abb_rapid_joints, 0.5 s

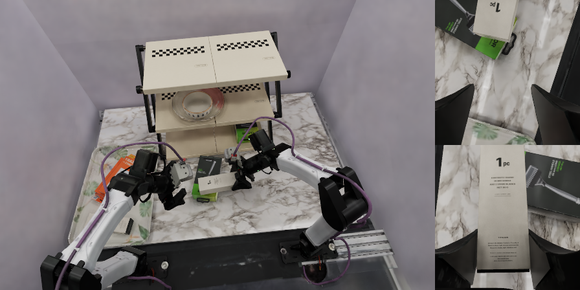R joints 24 91 59 -31 -51 -52, 258 -60 108, -7 83 -55, 100 4 -7, 56. L joints -23 66 55 -46 34 41, 214 136 156, 18 -68 -71, -96 -27 1, 76. Camera -140 20 962, 55 -4 -83, -10 -99 -2
T_ROB_R: MoveAbsJ [24.5,91.2,58.6,-30.5,-51.4,-52.4], vmax, fine, tool0;
T_ROB_R: g_MoveTo 55.6;
T_ROB_L: MoveAbsJ [-23.1,66.2,54.5,-46.3,34.0,40.9], vmax, fine, tool0;
T_ROB_L: g_MoveTo 76.5;

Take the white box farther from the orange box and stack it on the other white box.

T_ROB_R: MoveAbsJ [27.0,99.1,71.7,-43.1,-56.8,-66.0], vmax, fine, tool0;
T_ROB_R: g_MoveTo 45.3;
T_ROB_L: MoveAbsJ [-23.0,66.2,54.5,-46.3,34.0,40.9], vmax, fine, tool0;
T_ROB_L: g_MoveTo 77.7;
